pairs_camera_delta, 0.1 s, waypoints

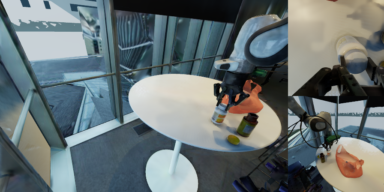R 368 46 540, -3 88 48, 44 44 -78, 39. Camera 392, 2 -87 -49

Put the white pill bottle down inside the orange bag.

position x=+0 y=-7 z=+2 rotation rx=+0.5 ry=+0.3 rz=-0.6 grip=-38
